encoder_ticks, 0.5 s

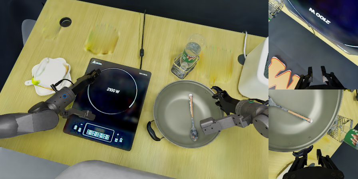R joints 18 56 -30 -112 -39 -10 62, 435 -213 155, 43 29 -85, 57 64 51, 22. L joints -41 79 93 -114 66 31 0, 435 252 151, 87 -33 -36, 2 75 -66, 21. Camera 131 21 884, 34 9 -93, 25 -97 0
2253,2690,1712,779,1607,1939,2751,22,1580,2945,3112,753,2799,2399,2050,21

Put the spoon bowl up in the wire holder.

2303,2684,1599,765,1466,1794,2742,22,1626,3033,3121,745,2573,2386,2178,20
